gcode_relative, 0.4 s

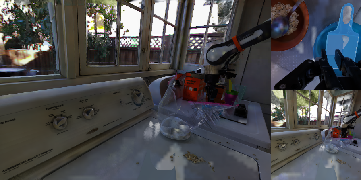R 690 -146 72, -13 -9 -99, -69 73 3, 23. Camera 347 679 313, 78 -57 -26, -57 -82 7

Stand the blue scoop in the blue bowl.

G91 G1 X-38.1 Y-9.8 Z64.4 A-0.1 B0.0 C-0.1 S70.5
